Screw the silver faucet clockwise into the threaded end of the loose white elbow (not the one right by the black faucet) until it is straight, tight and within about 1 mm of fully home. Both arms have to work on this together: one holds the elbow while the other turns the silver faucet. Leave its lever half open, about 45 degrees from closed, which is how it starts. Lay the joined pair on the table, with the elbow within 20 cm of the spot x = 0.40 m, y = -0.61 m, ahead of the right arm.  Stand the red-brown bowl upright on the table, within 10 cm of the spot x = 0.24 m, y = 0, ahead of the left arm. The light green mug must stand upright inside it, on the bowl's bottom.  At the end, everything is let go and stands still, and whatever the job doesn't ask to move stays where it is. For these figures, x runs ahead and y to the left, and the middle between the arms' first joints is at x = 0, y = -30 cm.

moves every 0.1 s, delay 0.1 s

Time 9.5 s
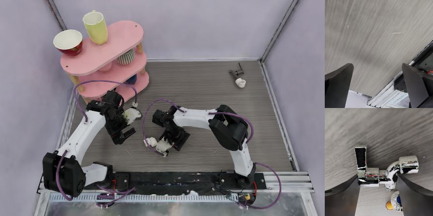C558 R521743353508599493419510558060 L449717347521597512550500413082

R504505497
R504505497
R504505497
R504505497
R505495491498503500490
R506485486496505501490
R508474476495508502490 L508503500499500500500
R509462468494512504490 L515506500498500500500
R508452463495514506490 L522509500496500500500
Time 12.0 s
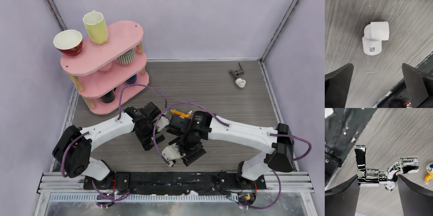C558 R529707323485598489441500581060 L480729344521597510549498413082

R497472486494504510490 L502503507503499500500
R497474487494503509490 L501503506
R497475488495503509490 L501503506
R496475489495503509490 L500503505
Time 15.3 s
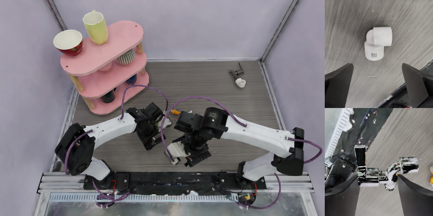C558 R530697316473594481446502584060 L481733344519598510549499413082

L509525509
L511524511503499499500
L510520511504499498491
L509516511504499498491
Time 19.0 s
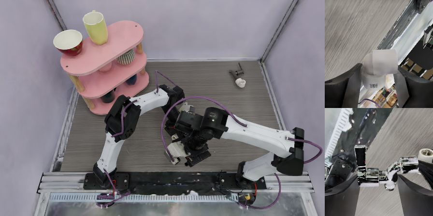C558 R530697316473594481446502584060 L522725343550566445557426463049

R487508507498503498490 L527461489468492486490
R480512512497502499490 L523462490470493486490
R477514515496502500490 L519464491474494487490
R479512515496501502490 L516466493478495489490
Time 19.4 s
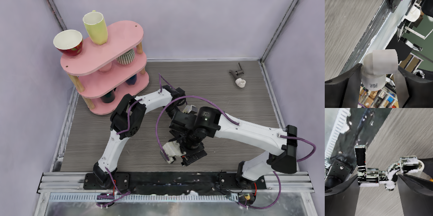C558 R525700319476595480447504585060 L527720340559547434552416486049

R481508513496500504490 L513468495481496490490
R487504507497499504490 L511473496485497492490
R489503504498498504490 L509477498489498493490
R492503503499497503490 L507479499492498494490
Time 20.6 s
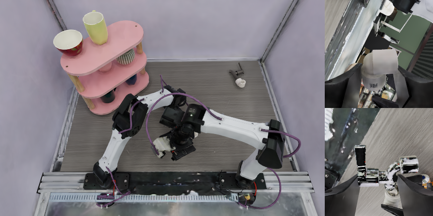C558 R518705325474594481445502584060 L531712339565530430545411504049

R501501503
R501501503 L499503500
R501501503 L499503500
R501501503 L500502500
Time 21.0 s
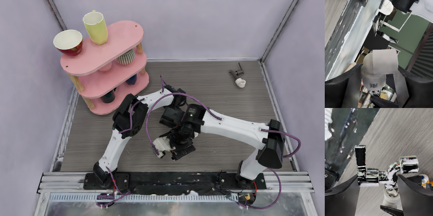C558 R517705325474595481445501583060 L531712339565530430545411504049

R501501502 L500502500
R501501502
hold
hold
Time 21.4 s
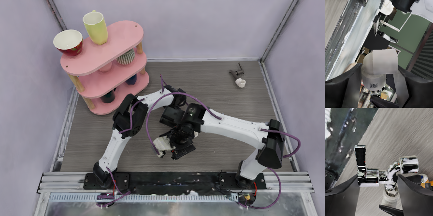C558 R518705326474595481445501583060 L531712339565530430545411504049

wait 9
R502501503502499503490
R504502507504498505490
R507504509504498505490
R510502508504498505490
R509499507504498505490
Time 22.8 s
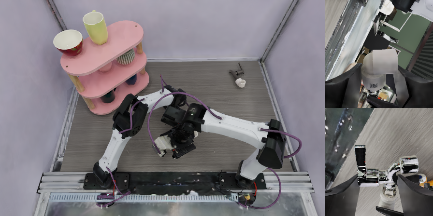C558 R519707328472594483444499583060 L531712339564530430545411504049

R509499505503498504490
R509500504502498503490
R510501504
R511502504
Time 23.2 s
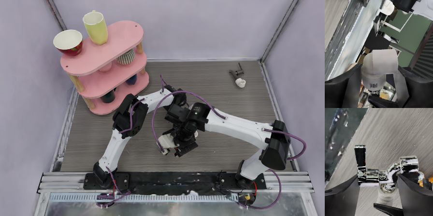C558 R520708330470594484443496582060 L531713339565530430545411502049

R512502504
R512501504 L499498499
R511501503 L498497498
R510502502505502500490 L498497498
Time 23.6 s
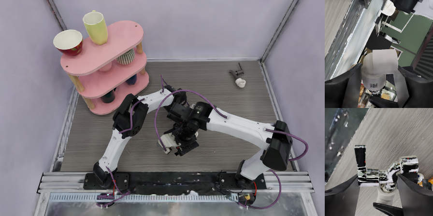C558 R520708330467593482442496582060 L531713339565531430544410501049

R510502502507503502490 L498497498
R509503503513507506490 L498497498
R507503504518510509490 L499497498
R503504506522513512490 L499497498
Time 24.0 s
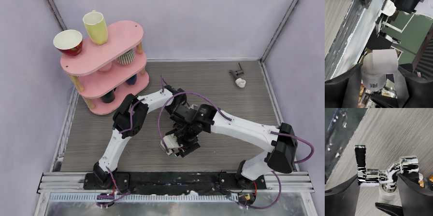C558 R523709330463592490445487583060 L531713339564531430546411502049

R497501505522514515490 L500498500
R497501507522516516490 L500498500
R496501508521517517490 L501498501
R496500508521518517490 L501499501
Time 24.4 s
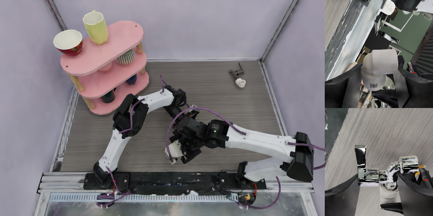C558 R522710330450586513455461581060 L531713338564531429547412503049

R495500508521518518490 L501499501
R495499508521518519490 L501499501
R495498509521518520490 L501499502
R495497509520518521490 L501498502
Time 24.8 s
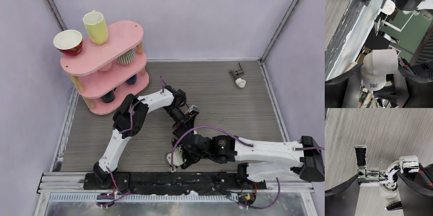C558 R521712330441573536471439574060 L530713338564531429547412503049

R495496510520517522490 L501498502
R495495510521517522490 L501497501
R494494510521516523490 L501497501
R494492509521516524490 L501496500
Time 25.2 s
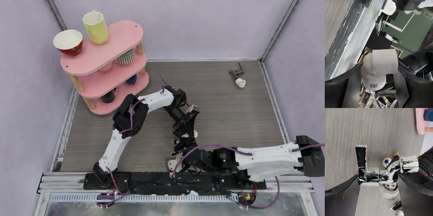C558 R521714331437557554486424563060 L531714339564531430545411501049

R494491509521516524490 L501496500
R495490508518513522490 L501496500
R496489506514511519490 L501495499
R498487505512508517490 L501494498496499500490
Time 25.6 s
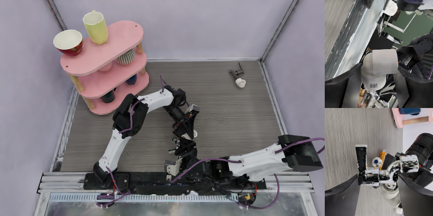C558 R519715332438532572507411546060 L530714339564532430545410500049

R498487504511507515490 L502494497496499500490
R499488503511506515490 L502495497497499500490
R499488502510506514490 L502495497
R499488502510505514490 L502495496
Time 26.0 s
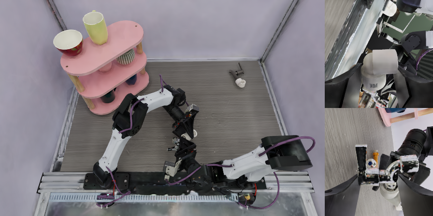C558 R518715333441519578517408536060 L530714340564532431545411500049

R499487501510505514490 L501494496497500500490
R500500500500500500490 L501492495495500499490
R500500500500500500490 L502490494494499499490
L502489494493499499490
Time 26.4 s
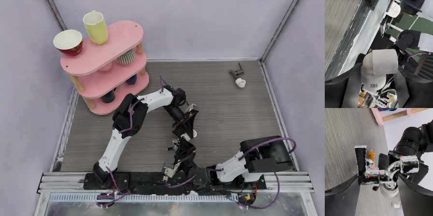C558 R518716334442514580520407530060 L530715340564535431546411498049

L502491495495500499490
R498501499 L501492495495500499490
R498501499 L501492495496500499490
R498501499500499500517 L501492495496500499490
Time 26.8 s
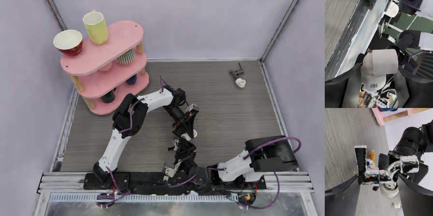C558 R518716334442514580520407531060 L530715340564534431546411499049

R499501499500499500517 L501492495495500499490
R499501499500499500516 L501492495495500499490
R499502499 L500499498
R500503499 L499502502
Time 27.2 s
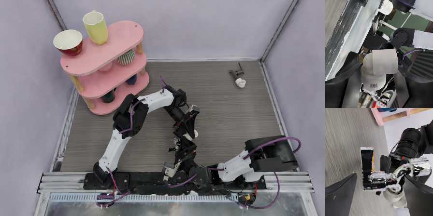C558 R518715334442513580520407530076 L531712338565529429545411505049

R500504499 L498503503503500499490
R500504499 L499503503503500499490
R500504499 L499503503503500499490
R500504499 L499503503503500500490
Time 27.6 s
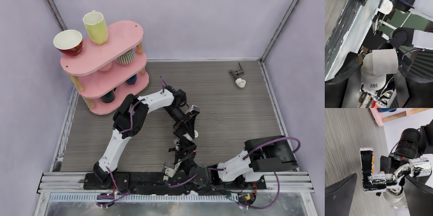C558 R518715334442513580521407530076 L531712338564529429545411505049

R505501491 L499503503
R510499482 L499503502
R512497475 L499502502
R511496470 L499502502
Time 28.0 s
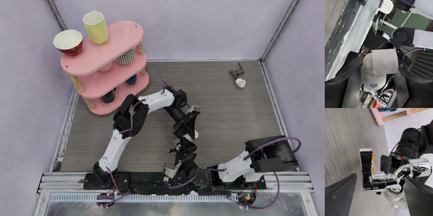C558 R519715330442514580520407531076 L531712337564529429545411504049

R509497479 L498502504
R501499484499500500500 L499502504
R492498487 L499502504
R487497486498498503500 L499501504
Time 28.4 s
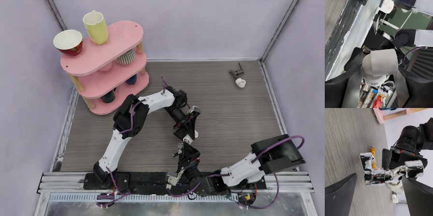C558 R521715326443514581519406530076 L531712337564529429545411504049

R486498486498497502500 L499501504
R484498485497495503460 L499501503
R483497485497494503460
R481499483496493503460 L502497501
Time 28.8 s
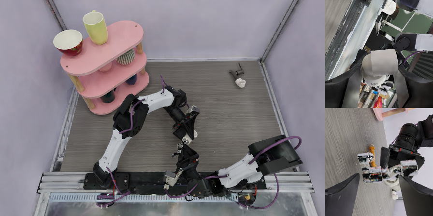C558 R520715325446513583521406529054 L530714338563532430547412502049

R480500483496492503460 L503494499499500497490
R484495488497496504472 L504495495500502497490
R490493493498499505483 L504497495501502497490
R493492495499500504494 L503498496501502498490
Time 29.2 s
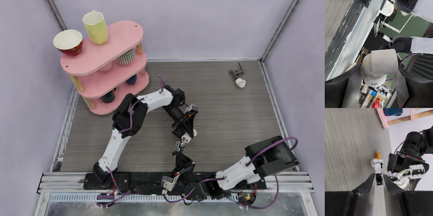C558 R516717321441517579517407533013 L530713340565531430546411504049

R493492495499499504495 L503498497
R494492495499499505495 L503498497
R494492495499499505490 L503497497
R494492495499499505490 L502498498
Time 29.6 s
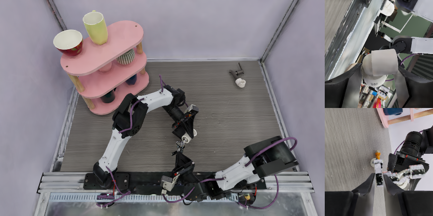C558 R516717321441516579517407532013 L530713339565531430546411503049

R493492496499499505490 L502498498
R493493496498499504490
R494494497498498503490
R495496497499498502490
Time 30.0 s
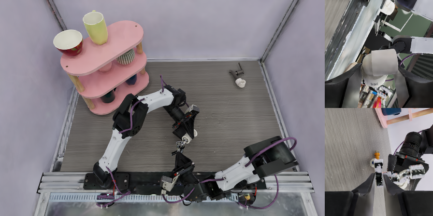C558 R515716321441515580520407532013 L530713338564530429546411504049

R497497497 L501501502
R497498498 L501501502
R497498498 L501501502
R497498498 L501501502
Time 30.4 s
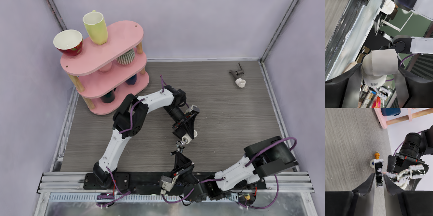C558 R515716321441515580520408532013 L530712338564530429546412504049

R497498498 L501501502
R498498498 L501501502
R498499498 L501501502
R498499498499498501514 L501501502
R498499498499499501509 L500502502
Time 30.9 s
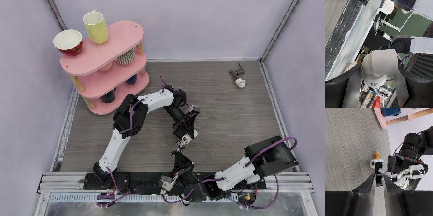C558 R515715321441515580520407532013 L530712338564530429546411504049

R498500498499499501508 L500502502
R506500505501504499500 L498504500
R512502510503507498500 L495507498500500504490
R513503511503507498500 L495507498500500504490
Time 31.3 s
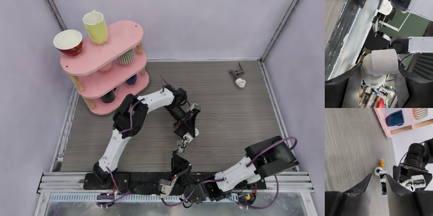C558 R511715317434516574520409537022 L532711339566528430542409503049

R513503510503507498500 L495507498500500504490
R512503508503506498500 L495506498499500504490
R512504504503503496500 L495506498499500504490
R511504500503499494500 L496506498500500504490
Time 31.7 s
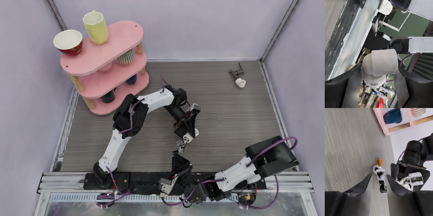C558 R513714319437515576522409535022 L532711339565528430542409503049

R510505496502496493500 L497505498500500503490
R508503495502495494500 L498503499
R505504495502496495500
R503506496502496495500
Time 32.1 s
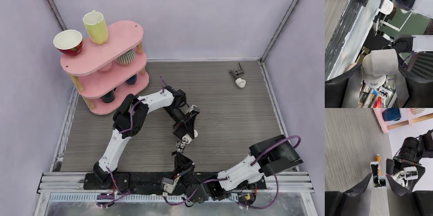C558 R515714319437515576519408534022 L531713338565529429544410504049

R502506497501497495485
R502506497501497495485
R501505497501497496490 L501498501
R500504497501497497500 L500498501
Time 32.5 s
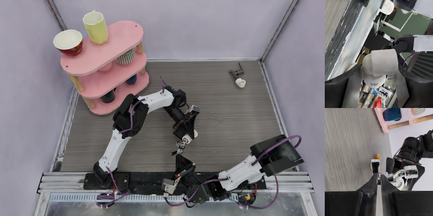C558 R516714319437516576517407534005 L531713338564530429545411504049

R499503498500498498500 L500498501
R499502498 L501498500
R498501498 L501498500
R498500498 L501498500
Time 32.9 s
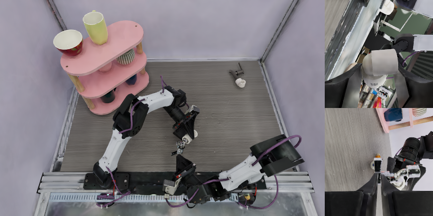C558 R516715318436517575514407533004 L531713338564530429545411504049

L500498501
R499499500 L500498501
R499498500 L500498501
R499498500
hold
R499498500
R499498500
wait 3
R494500502501500500500
R488502505
R484502509
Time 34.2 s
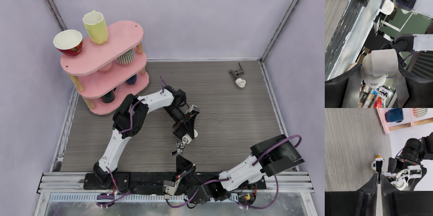C558 R515716318435517574514407534004 L531713338564530429545411503049

R482503511
R485501509
R486500508
R488501509
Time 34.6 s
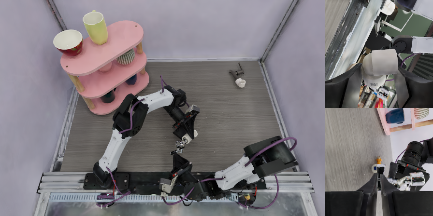C558 R512717320436518574513407534004 L531713339564530430544410502049

R489501510
R491501508
R492502508 L501499499
R493503510 L501499499
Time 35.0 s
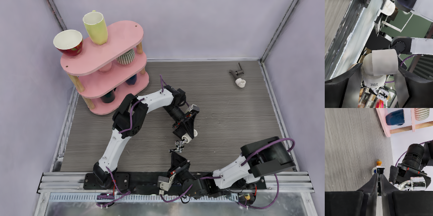C558 R510717322435518574514407534004 L531713339565530430544410502049

R494503510
R495503508
R497502506 L500499499
R498502505 L500499499
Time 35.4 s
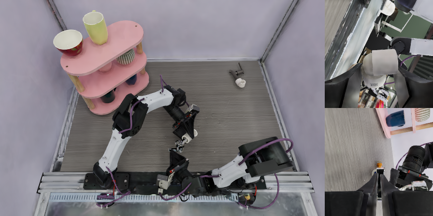C558 R509717323434517573514407535004 L531713339565530430544410502049

R499502505
R499502505
R499502505
R500502503
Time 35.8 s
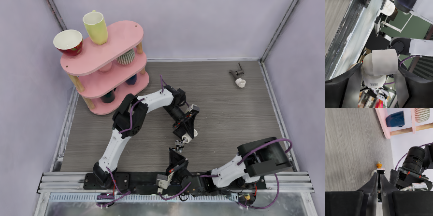C558 R509717324435517574514407534004 L531713339565530430544410502049

hold
hold
hold
hold
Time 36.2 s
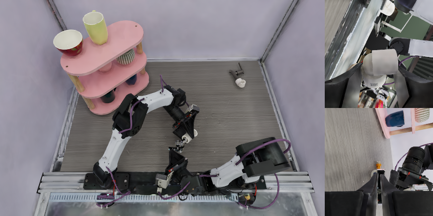C558 R509718325435517574513407533004 L531713339565530430544410502049

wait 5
R500501503499503498500
R499502505498506496500
R499503508498507495500
R502504510498507496500
R505507510499506496500
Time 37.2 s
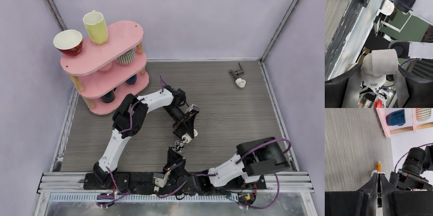C558 R507717326438520576513407535004 L531713339565530430545411504049

R506507508500505496500
R506506505500504497500
R506504503500503498500
R505502503
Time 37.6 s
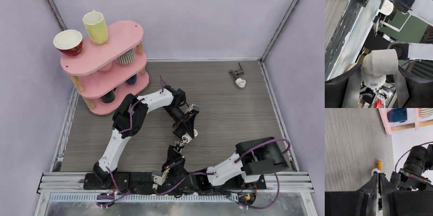C558 R507718327440521577512407535004 L531712339565529430544410504049

R505502503
R505502503
R505502503
R504501502
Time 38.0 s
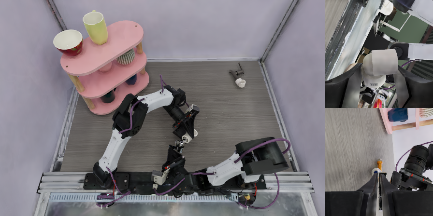C558 R507719327440522577511407535004 L531712339565529430544410504049

R503500502
R503499502
R502499501
R501499501
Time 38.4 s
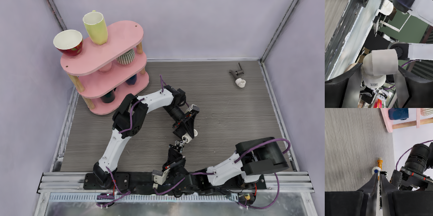C558 R508719327441522578511407535004 L531712339565529430544410504049

hold
hold
hold
R500496500500500500528
